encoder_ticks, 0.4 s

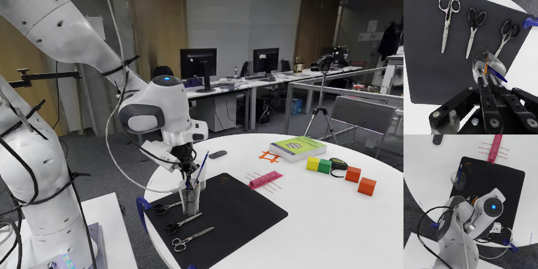R joints 9 -22 -11 -168 19 155 -37, 373 13 178, 18 20 -96, -32 94 13, 6. Camera 132 -586 579, 42 83 -37, 89 -46 -3
2146,1799,1923,141,2270,3810,1625,6

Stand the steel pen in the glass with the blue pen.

2063,1588,1968,187,2189,3555,1705,0
